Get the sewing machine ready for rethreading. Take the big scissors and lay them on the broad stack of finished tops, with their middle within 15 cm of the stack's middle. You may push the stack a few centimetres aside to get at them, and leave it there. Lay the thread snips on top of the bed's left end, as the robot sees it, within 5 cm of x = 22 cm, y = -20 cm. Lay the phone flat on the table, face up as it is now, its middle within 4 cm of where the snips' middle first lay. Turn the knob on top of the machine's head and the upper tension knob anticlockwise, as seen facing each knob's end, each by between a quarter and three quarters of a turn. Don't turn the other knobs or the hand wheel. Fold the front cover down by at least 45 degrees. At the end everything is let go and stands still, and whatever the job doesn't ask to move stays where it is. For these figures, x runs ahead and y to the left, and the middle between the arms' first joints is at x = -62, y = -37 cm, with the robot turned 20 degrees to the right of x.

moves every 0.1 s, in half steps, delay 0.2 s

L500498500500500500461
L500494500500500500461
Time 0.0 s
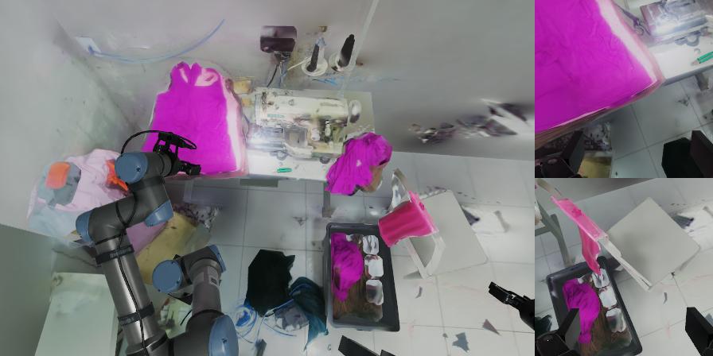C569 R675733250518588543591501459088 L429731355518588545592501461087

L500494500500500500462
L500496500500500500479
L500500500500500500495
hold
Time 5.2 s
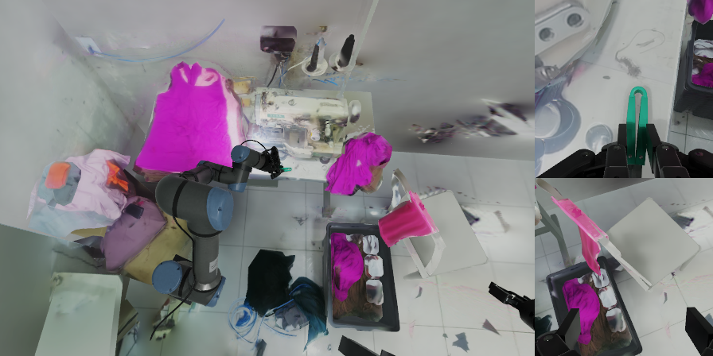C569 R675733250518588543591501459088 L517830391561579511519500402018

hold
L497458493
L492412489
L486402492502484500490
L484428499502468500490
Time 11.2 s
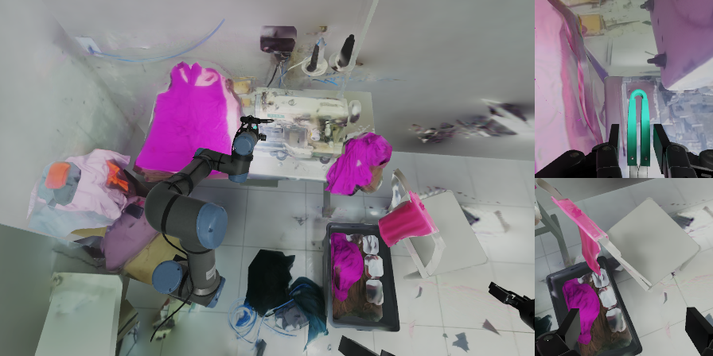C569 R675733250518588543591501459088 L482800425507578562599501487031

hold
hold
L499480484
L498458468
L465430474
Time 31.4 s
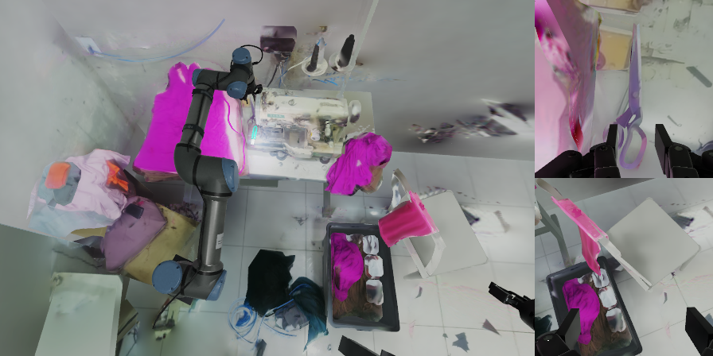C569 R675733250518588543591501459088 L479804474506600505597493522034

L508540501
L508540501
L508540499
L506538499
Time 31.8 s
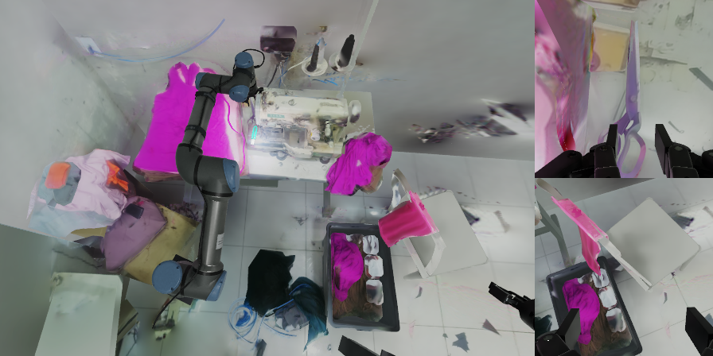C569 R675733250518588543591501459088 L480810474506600506597493522034

L506528499
L504526499
L502526500
L502528500
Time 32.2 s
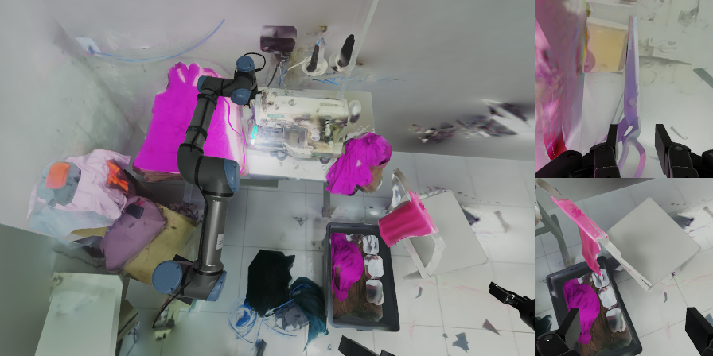C569 R675733250518588543591501459088 L481815474506600505597493522034

L502526500
L502526500
L502524500
L502522498
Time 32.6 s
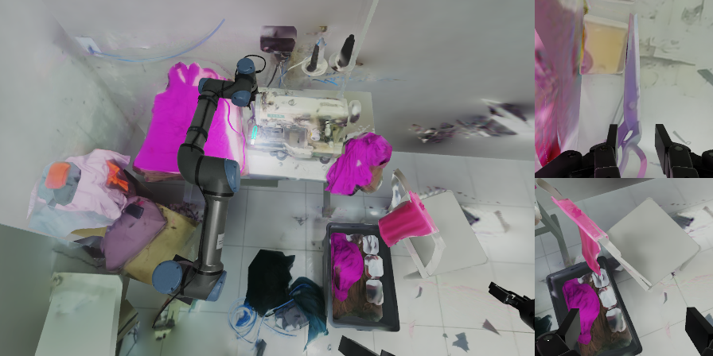C569 R675733250518588543591501459088 L481819474506600506597493522034

L502520498
L502518498
L502516500
L502518500
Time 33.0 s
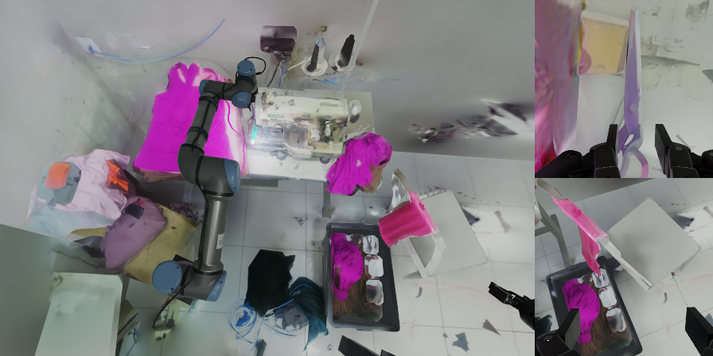C569 R675733250518588543591501459088 L481821474506600506597493522034

L502518500
L502514500
L502512500
L502514498
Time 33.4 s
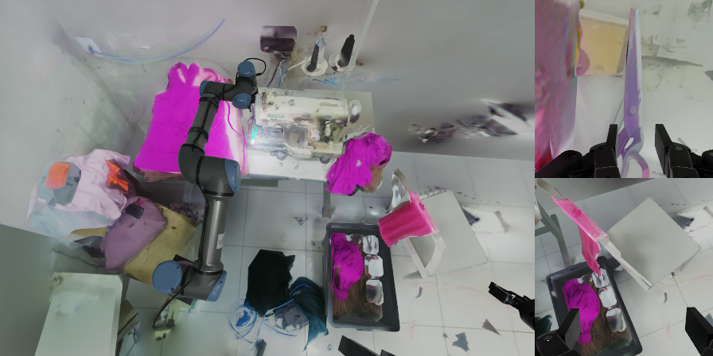C569 R675733250518588543591501459088 L481823474506600505597493522034

L500514498
L500514498
L500512500
L502512500
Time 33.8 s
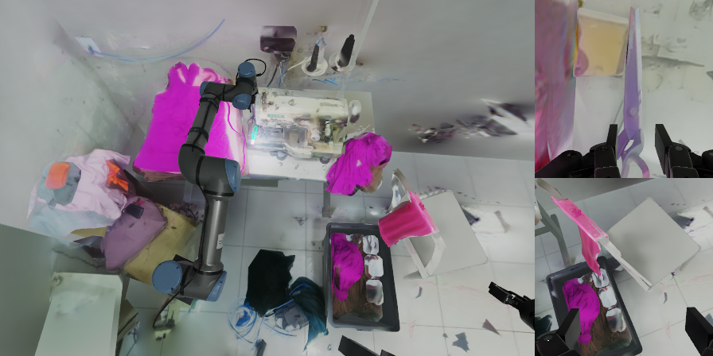C569 R675733250518588543591501459088 L481824474506600505597493522034

L502514500
L502512500
L500512500
L500510498
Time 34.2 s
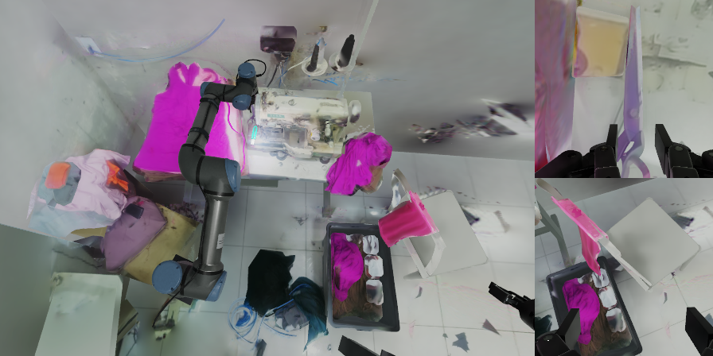C569 R675733250518588543591501459088 L481825474506600505597493522034

L500512498
L500510498
L500506500
L500506500
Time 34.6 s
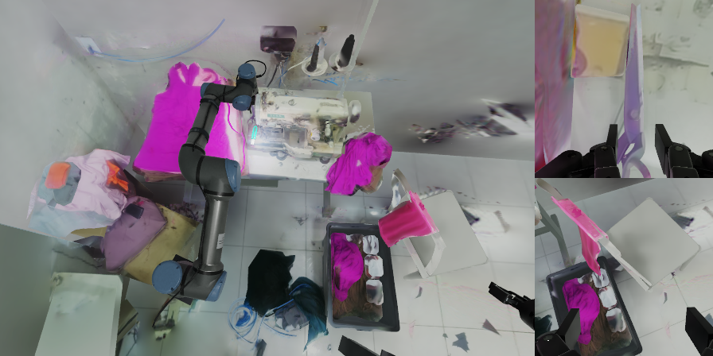C569 R675733250518588543591501459088 L481826474506600505597493522034

L500506500
L500504500
hold
hold
hold
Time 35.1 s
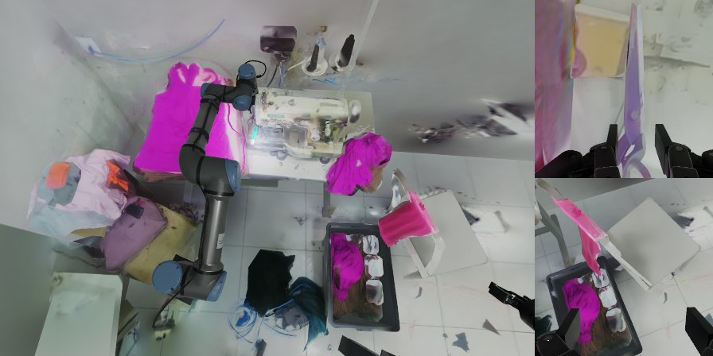C569 R675733250518588543591501459088 L481826474505600505597494522034

L502502500
L502504500
L500506500
L500506500
L500508500
L500506500
L498506500
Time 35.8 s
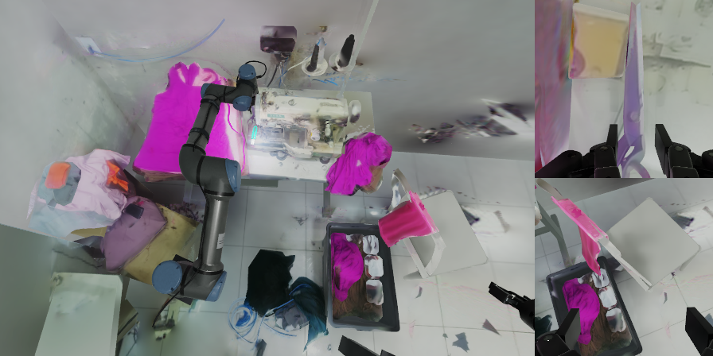C569 R675733250518588543591501459088 L482827474505600505597493522034

L498504500
L498506500
L498508500
L498508500
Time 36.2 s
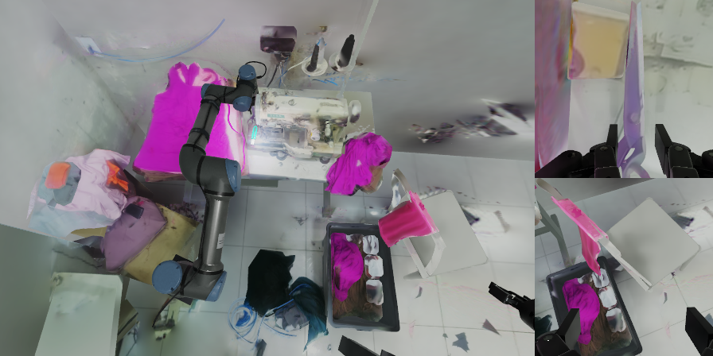C569 R675733250518588543591501459088 L482828474505600505597494522034

L498506500
L498506500
L498506500
L498506500
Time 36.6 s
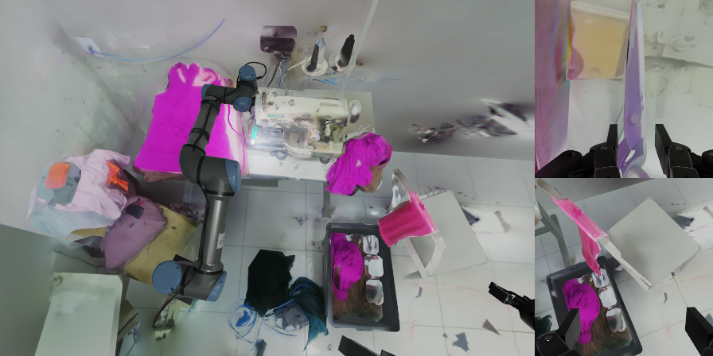C569 R675733250518588543591501459088 L482829474505600505597494522034

L498506500
L498508500
L498506500
L498506500
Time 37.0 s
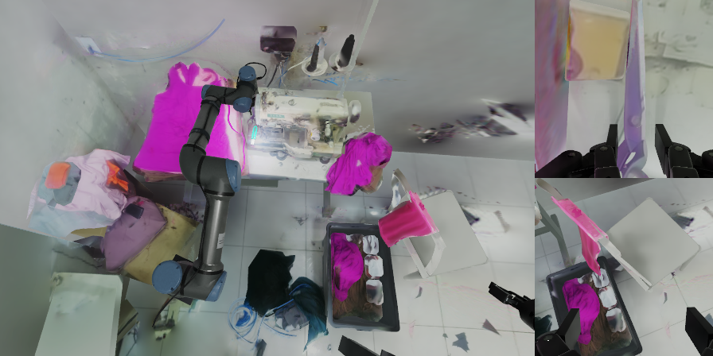C569 R675733250518588543591501459088 L482830474505600505597494522034

L498506500
L498506500
L498506500
L498504500
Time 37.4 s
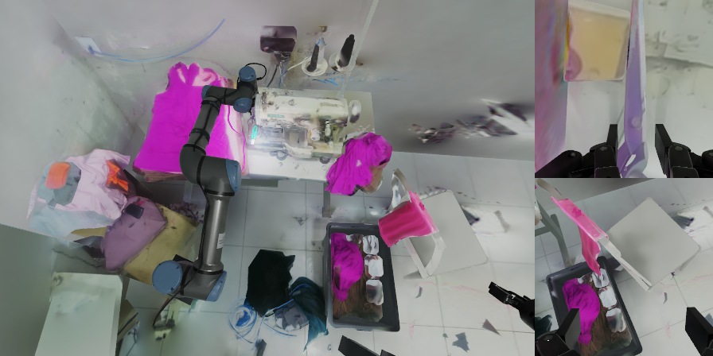C569 R675733250518588543591501459088 L482831474505600505597494522034

L498504500
L498506500
L498506500
L498504500
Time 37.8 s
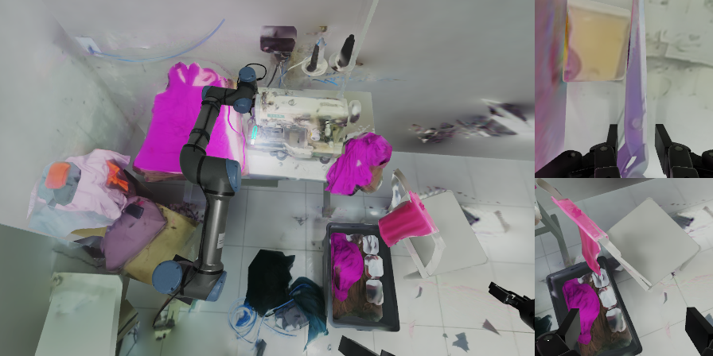C569 R675733250518588543591501459088 L482831474505600505597494522034

L498504500
L498506500
L500500500
hold
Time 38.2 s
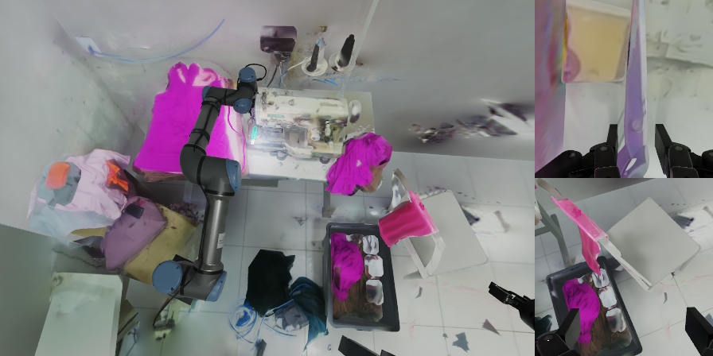C569 R675733250518588543591501459088 L482832475506600505597493522034

hold
hold
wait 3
L500498500500502500466
L500498500500502500466
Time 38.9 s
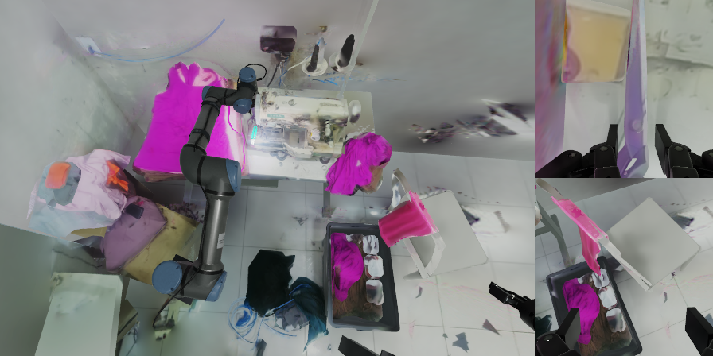C569 R675733250518588543591501459088 L482832475505600505597494522034

L500500500500502500468
L500500500500500500480
L500500500500500500480
L500500500500500500480
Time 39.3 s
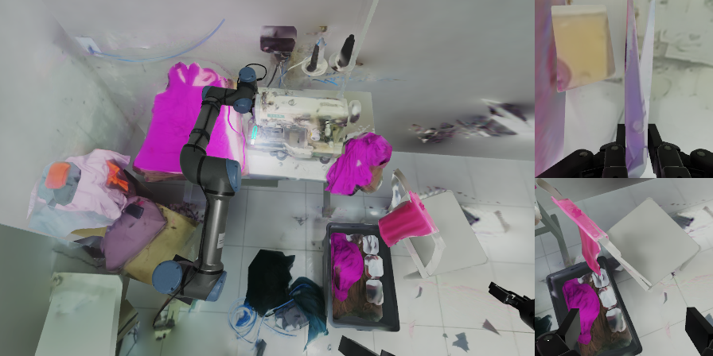C569 R675733250518588543591501459088 L482832475505600505598494521020

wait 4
L500496500
L500492500
L500482502
L501474504
L501476504
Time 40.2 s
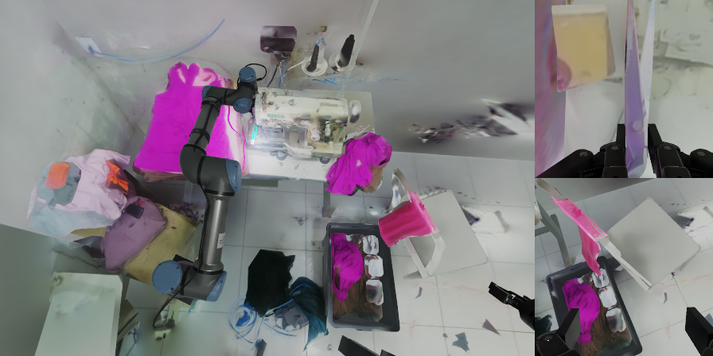C569 R675733250518588543591501459088 L482831474505600505597494521020

L500490500
L500496500
L500496500
L500492502
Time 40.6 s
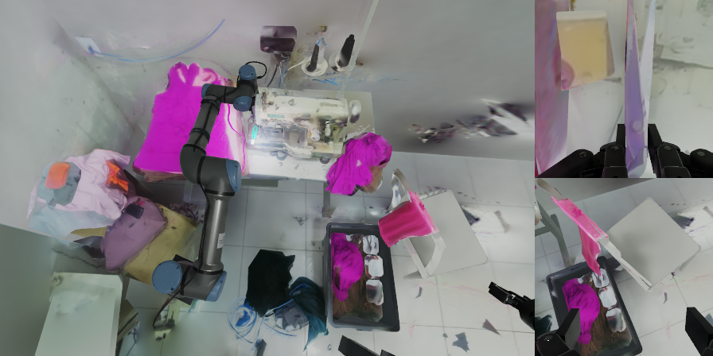C569 R675733250518588543591501459088 L482829475505600505598494521020

L500494500
L500494500
hold
hold
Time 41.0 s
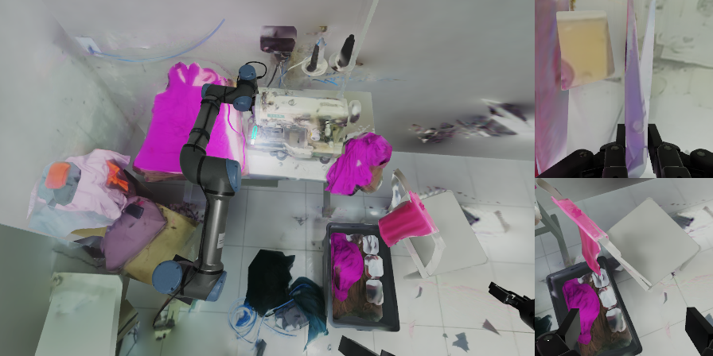C569 R675733250518588543591501459088 L482829475505600505598494521020

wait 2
L498474502502500500490
L498452502506500499490
L499428504508500499490
L496428503508500499490
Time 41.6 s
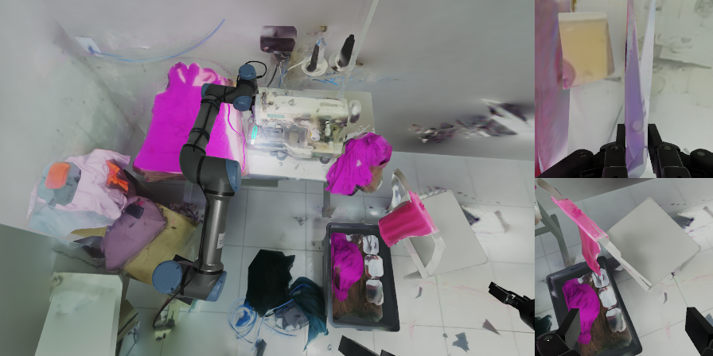C569 R675733250518588543591501459088 L482826475506600506598493521020

L494420503
L494412501
L490408500
L487408498
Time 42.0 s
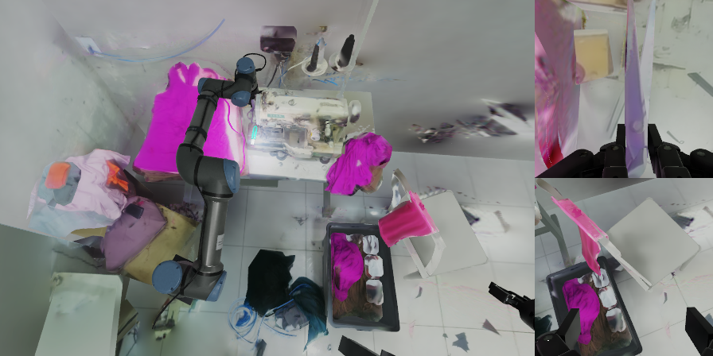C569 R675733250518588543591501459088 L481812475506599510597492521020

L457422488
L433434478
L432464476
L454480484
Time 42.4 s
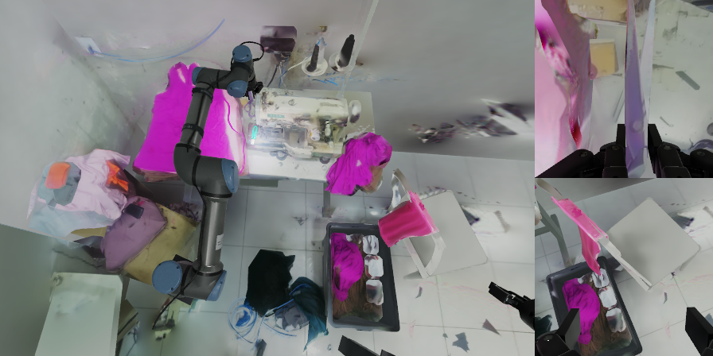C569 R675733250518588543591501459088 L477797474506599510597492521020

L469496487
L467496488
L467496488
L468496490
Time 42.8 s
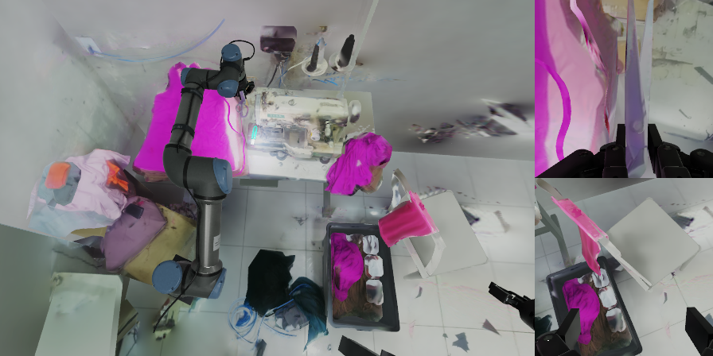C569 R675733250518588543591501459088 L469793471506599510597492521020

L470496489
L470498489
L469502487
L467502486500502500490
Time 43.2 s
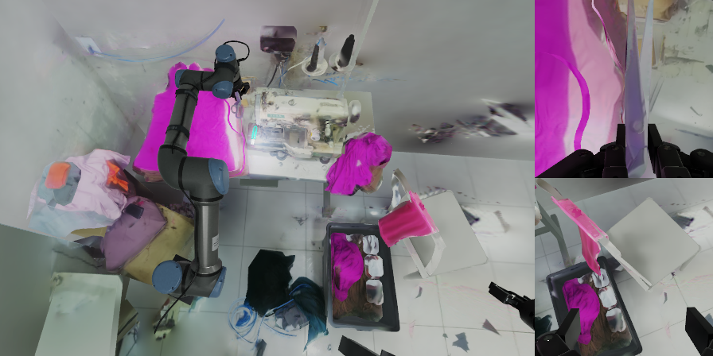C569 R675733250518588543591501459088 L463792469506599510597492521020

L467502486
L467502486502504500490
L467504488
L467504488
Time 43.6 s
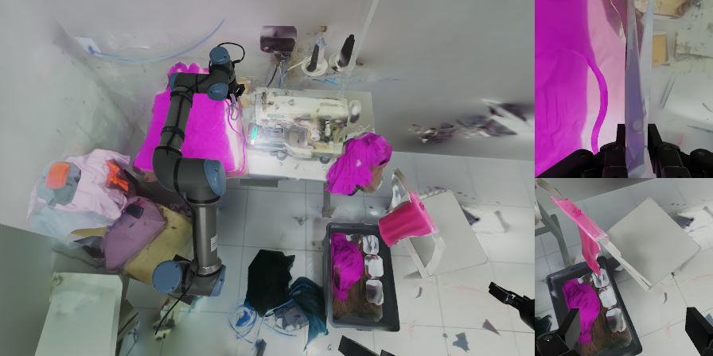C569 R675733250518588543591501459088 L458792466506599510598492520020

L476502490500502502490
L475504488
L473504489500504502490
L467506486
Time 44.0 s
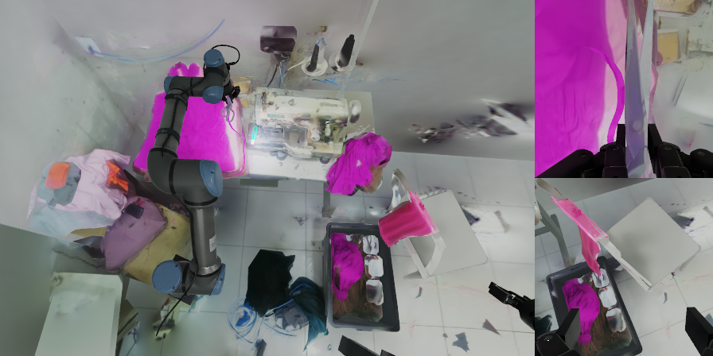C569 R675733250518588543591501459088 L453792464506599511598492518020

L467506486502502500490
L469506485502502500490
L469506485
L469506487500504502490
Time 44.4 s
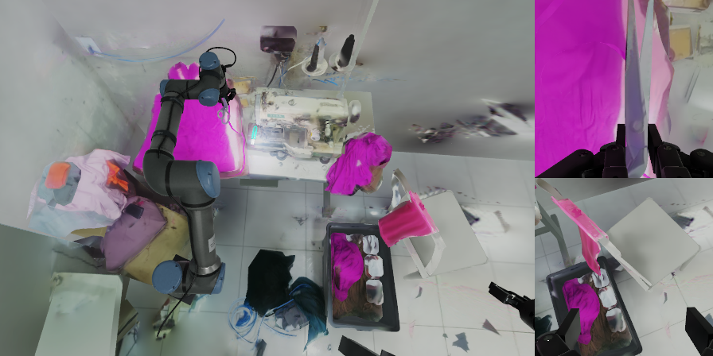C569 R675733250518588543591501459088 L448793462506599511598492516020

L473506489
L473506489
L473506487502502500490
L469506485
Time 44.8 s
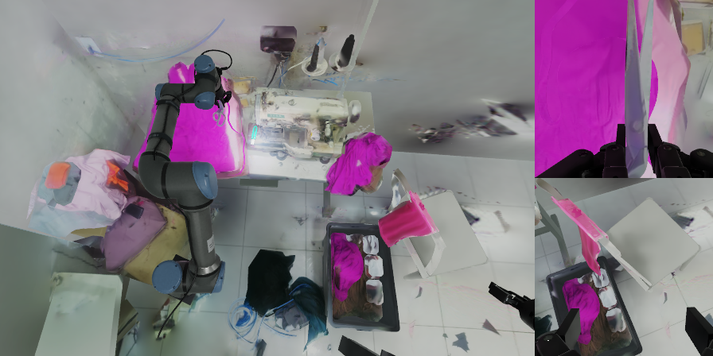C569 R675733250518588543591501459088 L443794460505599512599493514020

L469506485
L467506488500502500490
L469506485
L469506485500504502490
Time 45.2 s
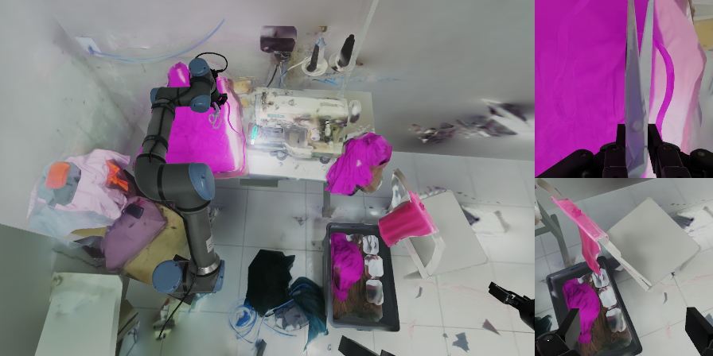C569 R675733250518588543591501459088 L438795457506599513599493513020

L475506488
L473506489
L473506489502502500490
L467508486
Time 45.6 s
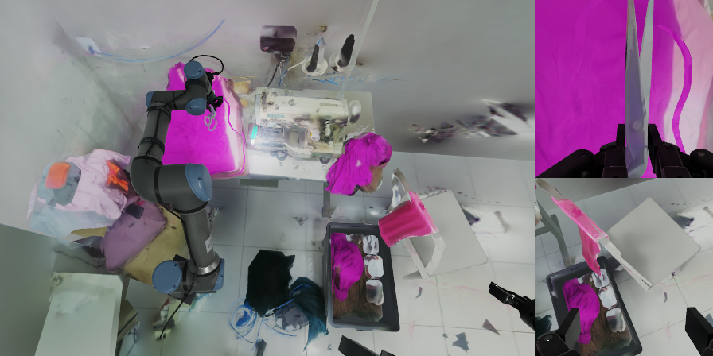C569 R675733250518588543591501459088 L433796455505599513599493511020

L469508485502504500490
L469508485
L469508485500504502490
L469508485
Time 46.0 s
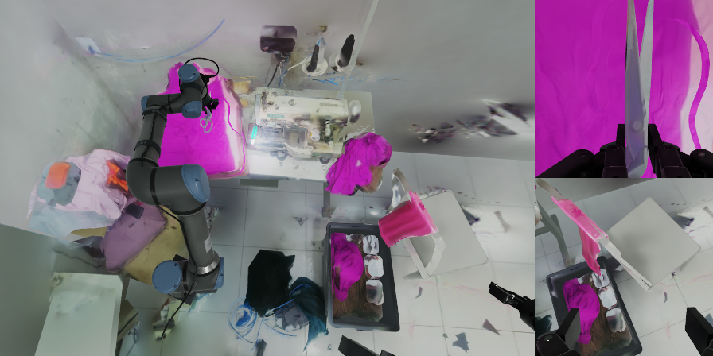C569 R675733250518588543591501459088 L428796452505599514599493509020

L473506489
L480514492
L485524495500502500490
L484532493
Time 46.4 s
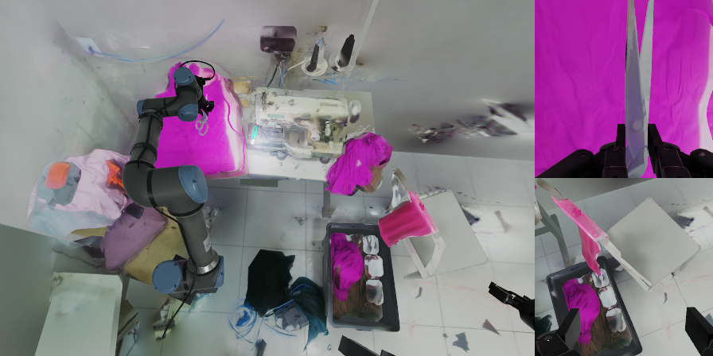C569 R675733250518588543591501459088 L423797450505599514600494508020

L484534493
L484534493
L484536493
L484538493
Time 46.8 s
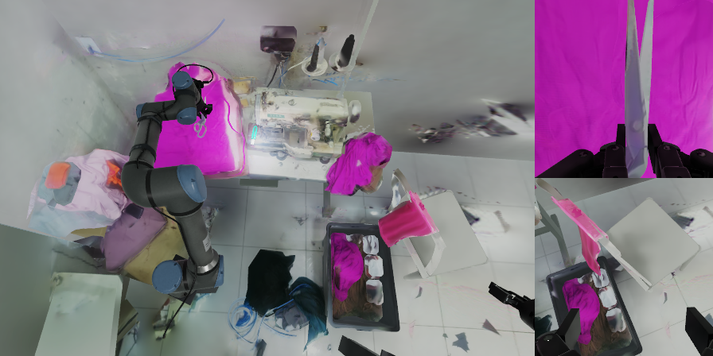C569 R675733250518588543591501459088 L420802449505599514600494507020

L489528494
L495520497
L498514498
L500514500
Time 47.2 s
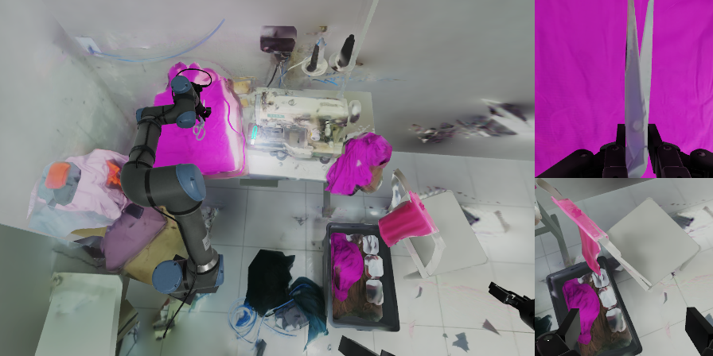C569 R675733250518588543591501459088 L418806448505599514600494507020

L500514498
L500512498500500500519
L500510498500500500519
L500506498500500500519
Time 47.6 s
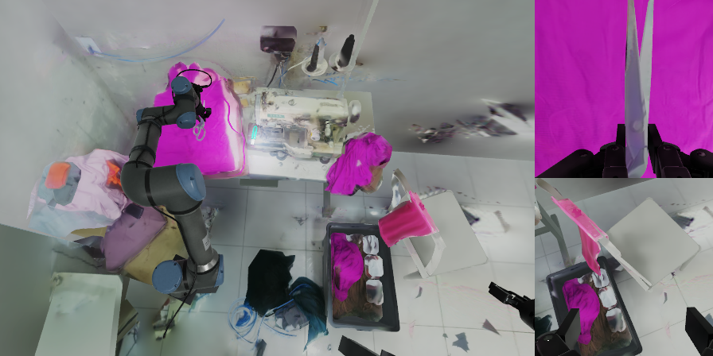C569 R675733250518588543591501459088 L418807448505599514600494507020

L500504500500500500511
L500504500
hold
L500504498
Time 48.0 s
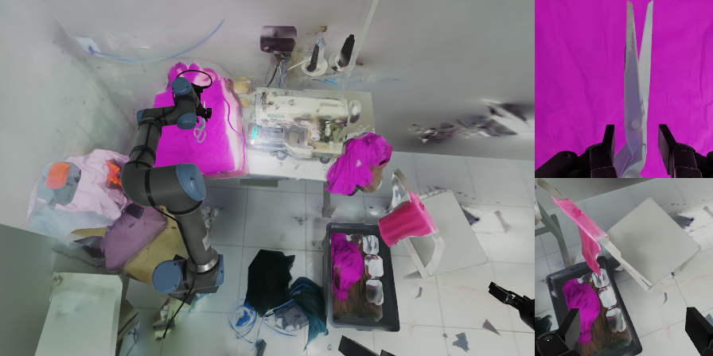C569 R675733250518588543591501459088 L418808448505599515600494507039

L500504498
hold
hold
hold
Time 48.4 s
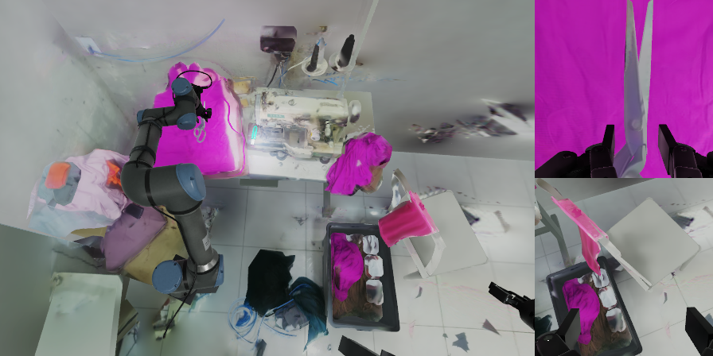C569 R675733250518588543591501459088 L418808448505599515600494507039

L495454497500500500526
L491408494500500500526
L472378469500500500540
L456386449500500500534
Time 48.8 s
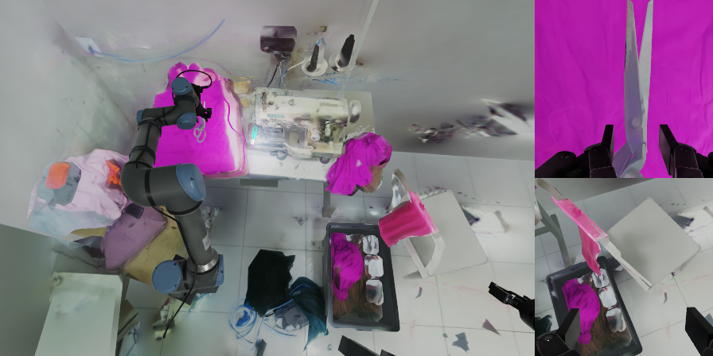C569 R675733250518588543591501459088 L418805448505599514600494507047

L463432456500500500521
L484468481500500500508
hold
hold
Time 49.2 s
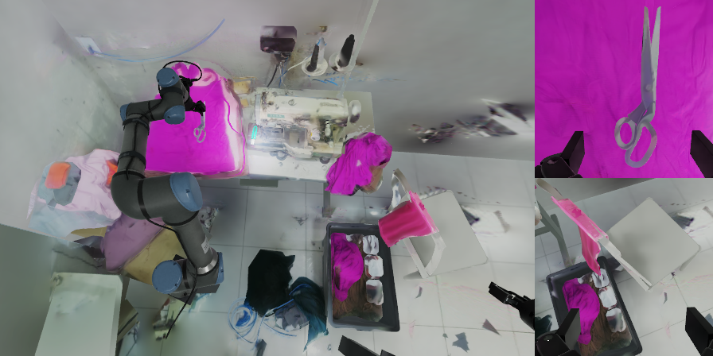C569 R675733250518588543591501459088 L412788441505599514600494507087

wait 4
L484500493502498500500
L436506473500488500500
L369514439500476502500
L310524397498464502500
L280534354500454502500
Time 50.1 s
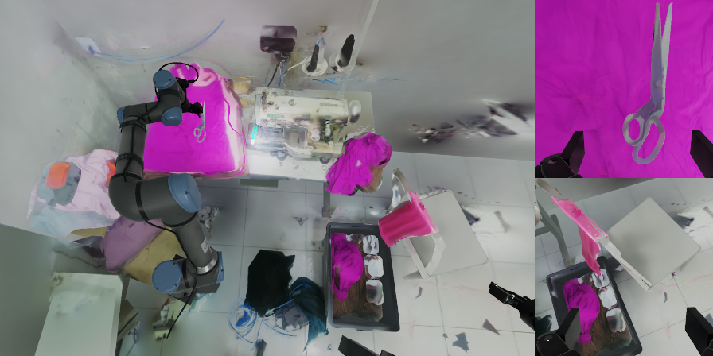C569 R675733250518588543591501459088 L406789438504599514599494511087

L271542317498448502500
L283550286499444504500
L312556266497444505500
L354560263498444502500
